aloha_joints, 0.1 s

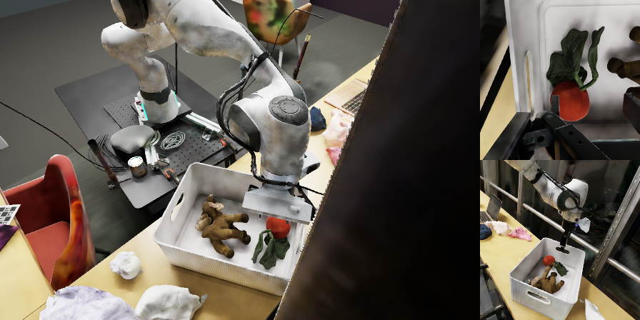R joints -5 39 6 -84 -5 125 -126, 726 -14 198, 3 0 -100, -80 -60 -2, 66. Camera 964 -311 827, -53 41 -74, 61 79 0
[-0.095, 0.686, 0.098, -1.464, -0.080, 2.180, -2.194, 0.75]

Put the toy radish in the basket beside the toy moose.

[-0.101, 0.599, 0.105, -1.463, -0.069, 2.061, -2.194, 0.74]
